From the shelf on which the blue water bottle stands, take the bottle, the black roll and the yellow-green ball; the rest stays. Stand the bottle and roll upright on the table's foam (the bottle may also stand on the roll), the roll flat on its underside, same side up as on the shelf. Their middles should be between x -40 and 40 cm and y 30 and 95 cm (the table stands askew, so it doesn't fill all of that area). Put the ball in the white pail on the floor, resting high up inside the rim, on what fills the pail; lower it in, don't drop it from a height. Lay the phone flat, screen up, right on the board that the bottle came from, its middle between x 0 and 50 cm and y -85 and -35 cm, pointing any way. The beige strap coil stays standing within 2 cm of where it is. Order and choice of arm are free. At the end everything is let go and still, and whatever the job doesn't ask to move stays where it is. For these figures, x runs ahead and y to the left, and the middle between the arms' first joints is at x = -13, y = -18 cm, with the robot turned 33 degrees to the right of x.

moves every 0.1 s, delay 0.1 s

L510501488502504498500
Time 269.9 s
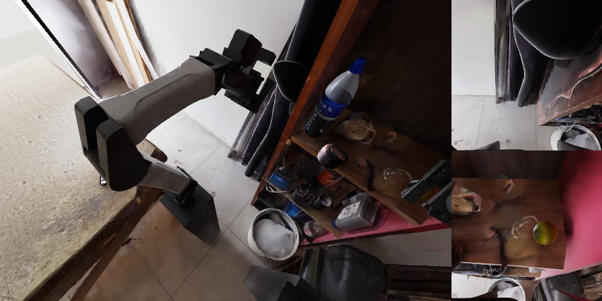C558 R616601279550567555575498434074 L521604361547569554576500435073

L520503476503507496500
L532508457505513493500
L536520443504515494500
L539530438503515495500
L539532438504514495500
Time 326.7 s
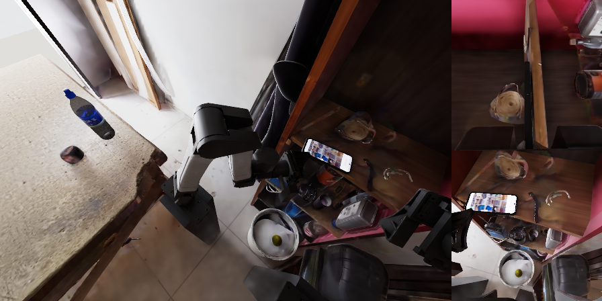C558 R588592262529574561590501456075 L574629329599506512494600498009

L507496510
L506496510
L506496510
L506496510
L505496507
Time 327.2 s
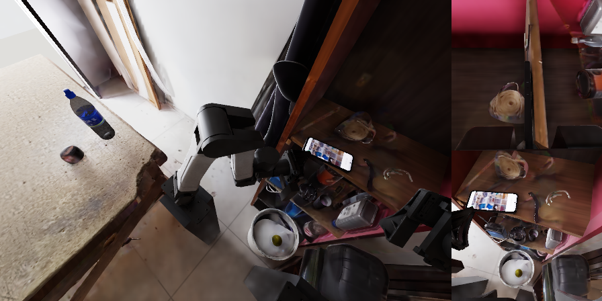C558 R588592262529574561590501456075 L575630330599505513496600499009

L503496504
L502495502
L501495501
L501495500
L501496499
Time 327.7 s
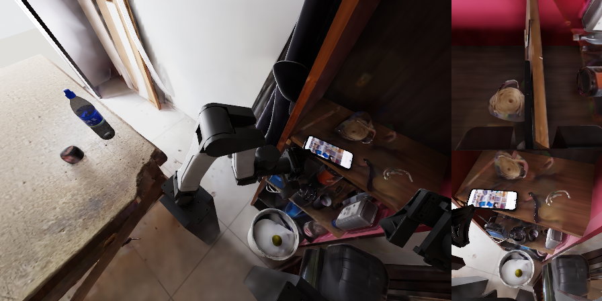C558 R588592262529574561590501456075 L576630332599504513496600499009

L501496499
L501496499
L501496499501500499534
L501496499501500499534
L501497499501500499528
L499500499500500500507
L498503499
L498504499
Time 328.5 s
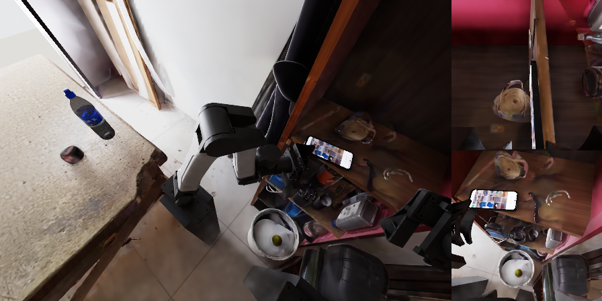C558 R588592262529574561590501456075 L577628332599502513498600500043

L498504499
L498503499
L485504496496497503500
L472504493492494504500
L470503490479487500500
L477501486467482495500
L487504488456478491500
L491506493450474488500
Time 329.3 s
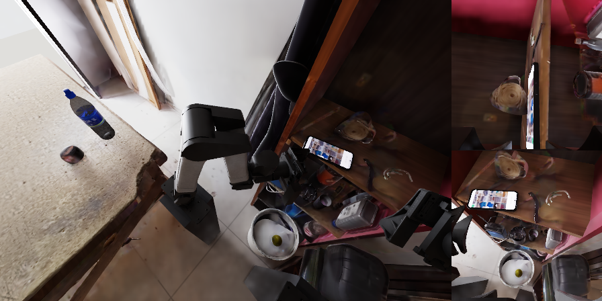C558 R588592262529574561590501456075 L571628327597507522498598481043

L496504496448471485500
L503496495447470480500
L509489495449469474500
L512489495450469470500
L517492495453469467500
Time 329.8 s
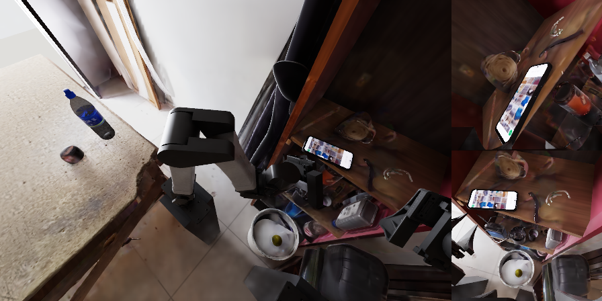C558 R588592262529574561590501456075 L571631322587516546523570432043

L519496495455469466500
L521501495459470468500
L520507495462472470500
L513505497473479477500
L507503499484487484500
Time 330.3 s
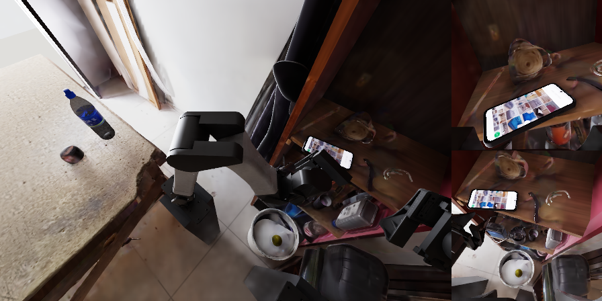C558 R588592262529574561590501456075 L579629319572515568565517426043

L503503499491493491500
L503505498495496496500
L504505498497498498500
L504504498
L503503498
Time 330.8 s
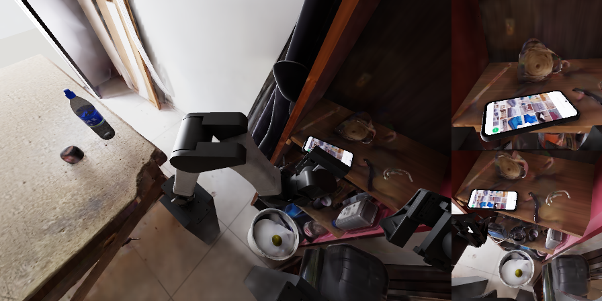C558 R588592262529574561590501456075 L580629319568515572573502431043

L502503498
L501501499
hold
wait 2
L506502503
L512503505
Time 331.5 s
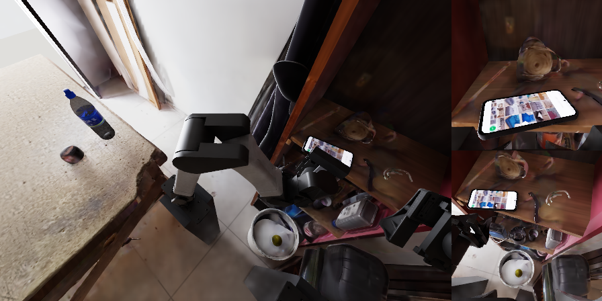C558 R588592262529574561590501456075 L581630319567515572573501432043

L513502511
L511501514
L509500520
L509500522
L509501520
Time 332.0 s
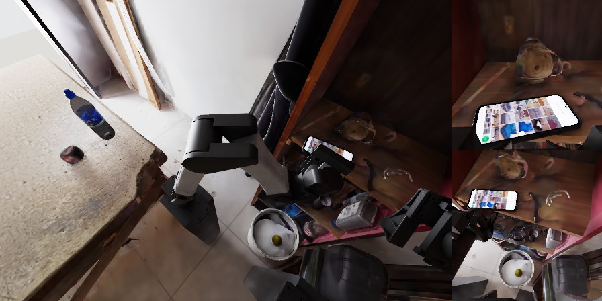C558 R588592262529574561590501456075 L585630322567515573574500432043

L510501520
L507501515
L505502510
L493501496
L483501486
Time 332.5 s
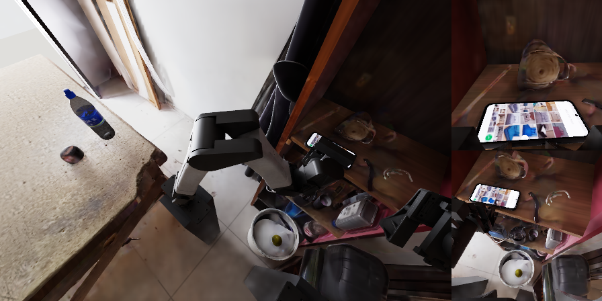C558 R588592262529574561590501456075 L587630327567516573574501433043

L472494477
L462485471
L463473473
L465468479500498496500
L474480491500497497500
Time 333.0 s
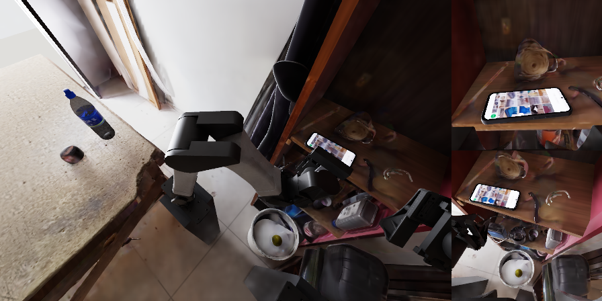C558 R588592262529574561590501456075 L579626316569517570571503430043

L481493499500497499500
L486502505
L487504504
L488503503
L489503503
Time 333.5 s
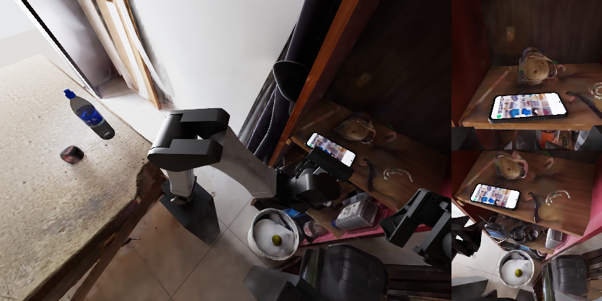C558 R588592262529574561590501456075 L576622314568515572573502431043

L492501502
L496498501
L498498501
hold
hold
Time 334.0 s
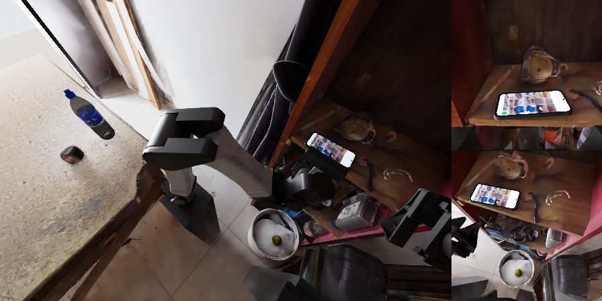C558 R588592262529574561590501456075 L574623315567515572573502432043

hold
hold
hold
hold
hold
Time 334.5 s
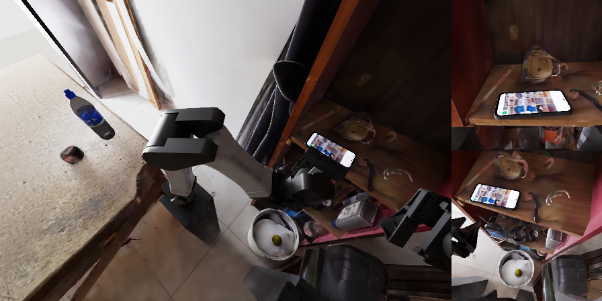C558 R588592262529574561590501456075 L573623315567515572573502432043

hold
hold
hold
hold
hold
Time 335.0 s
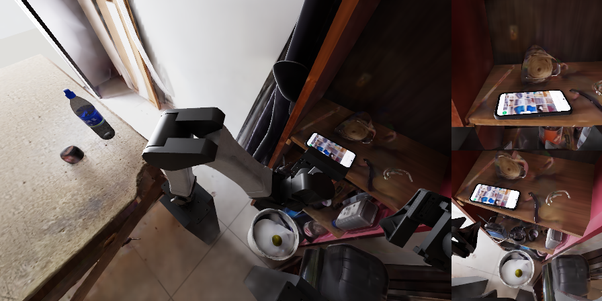C558 R588592262529574561590501456075 L573623315567515572573502432043

hold
hold
hold
hold
hold
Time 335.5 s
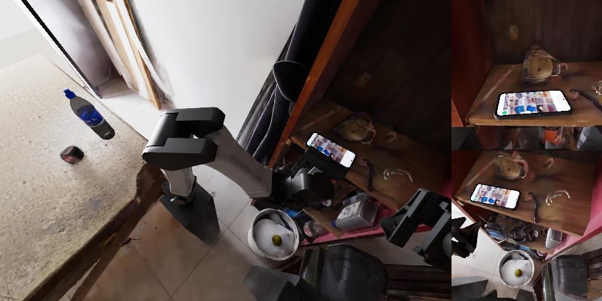C558 R588592262529574561590501456075 L573623315567515572573502432043

done
